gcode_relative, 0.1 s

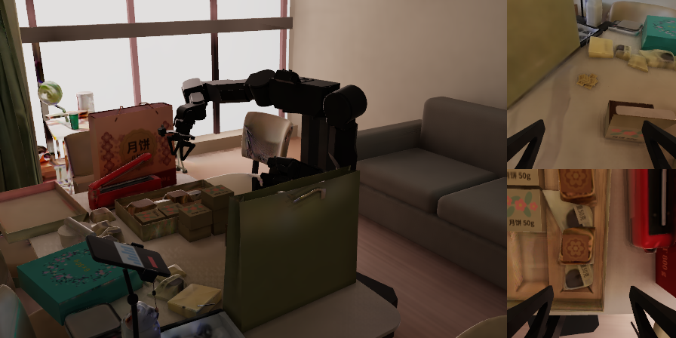R 461 -346 205, 26 -4 -97, -16 -99 0, 78. L 467 153 168, 85 31 -42, 34 -94 0, 99. Base. Camera 1595 1241 848, -66 -67 -34, -71 70 0

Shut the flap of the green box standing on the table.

T1 G91 G1 X0.0 Y0.0 Z0.0 A0.0 B0.0 C0.0 S79.3
M100 (base) -1.6 -4.5 0.1
